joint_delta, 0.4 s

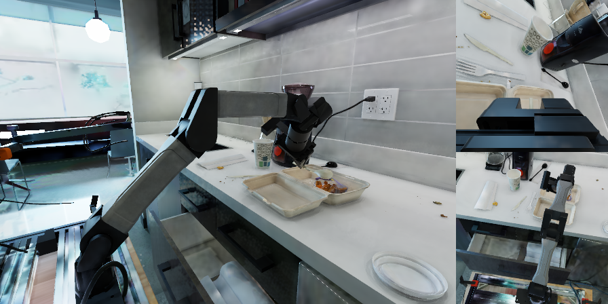R joints -9 137 136 -55 -41 -90, 593 -14 76, 51 58 -64, 83 -13 55, 7. Camera -1 -460 287, 55 80 -23, 82 -57 -1

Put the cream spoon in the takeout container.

R494526495498488493493
